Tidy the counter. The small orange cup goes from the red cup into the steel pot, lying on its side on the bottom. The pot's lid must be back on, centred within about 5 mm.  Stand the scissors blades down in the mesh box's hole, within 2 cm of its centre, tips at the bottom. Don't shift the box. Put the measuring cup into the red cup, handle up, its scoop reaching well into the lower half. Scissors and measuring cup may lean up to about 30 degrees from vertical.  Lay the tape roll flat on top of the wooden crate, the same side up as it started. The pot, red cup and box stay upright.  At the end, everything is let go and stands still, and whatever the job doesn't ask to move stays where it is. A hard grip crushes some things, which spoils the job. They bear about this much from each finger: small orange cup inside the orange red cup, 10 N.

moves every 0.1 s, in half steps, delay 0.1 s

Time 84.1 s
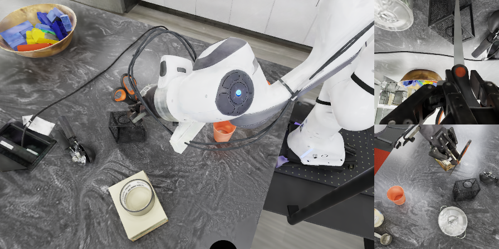C558 R460632349440565546441502419028e608560359

R448464534512500523490
R449462534512500523490
R454462534511500520490
R457464531509500518490
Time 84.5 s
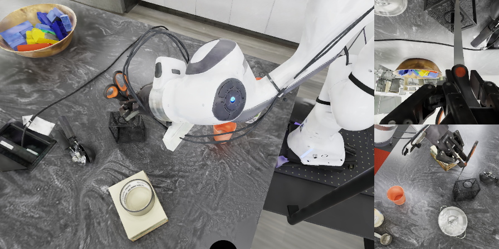C558 R454632352434558547443502418028e604560360

R464464529507502517490
R466464527506502514490
R466464527506502514490
R466464527505500516490
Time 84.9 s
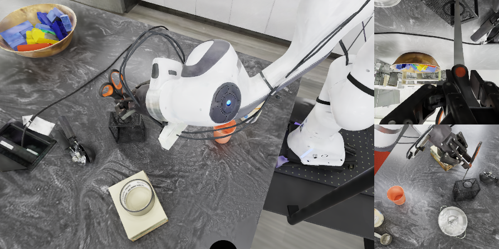C558 R450632354431555548444502417028e601560361

R468464528505500516490
R473466525504502514490
R480466525505504512490
R483464522503504509490
